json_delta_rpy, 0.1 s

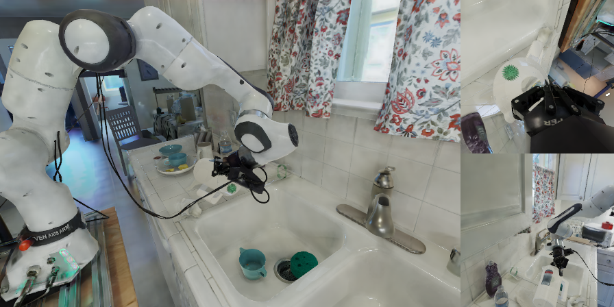R 488 -5 145, -36 77 -53, -77 8 63, 4. Camera 171 -684 532, 46 80 -39, 85 -52 -8

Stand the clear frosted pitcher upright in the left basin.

{"arm": {"position": {"x": 2.5, "y": -5.8, "z": 3.5}, "rotation": {"roll": -2.3, "pitch": -1.0, "yaw": 0.9}, "grip": 0.01}}
